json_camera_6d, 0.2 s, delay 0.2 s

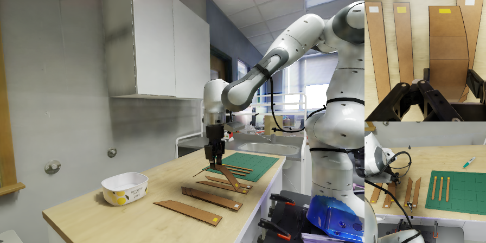R 141 181 734, 4 100 4, -60 6 -79, 51. Camera 362, -4 -100 -7
{"arm": {"position": [0.141, 0.181, 0.734], "rotation": [0.796, -0.009, -0.605, -0.604, 0.062, -0.795], "gripper": 0.051}}

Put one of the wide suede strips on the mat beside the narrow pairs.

{"arm": {"position": [0.192, 0.173, 0.803], "rotation": [0.795, 0.016, -0.607, -0.606, 0.077, -0.792], "gripper": 0.012}}
